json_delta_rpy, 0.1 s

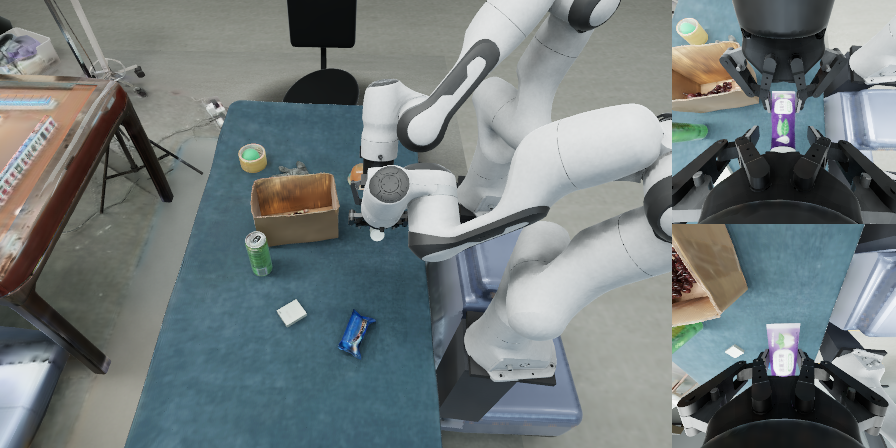R 329 9 200, -4 42 -91, -100 -9 0, 42. L 325 62 221, 3 -42 -91, -100 -9 0, 75. Camera 344 744 1101, 7 -60 -79, -99 -12 0

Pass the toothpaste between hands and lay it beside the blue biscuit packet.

{"right": {"grip": 0.03}, "left": {"grip": 0.89}}
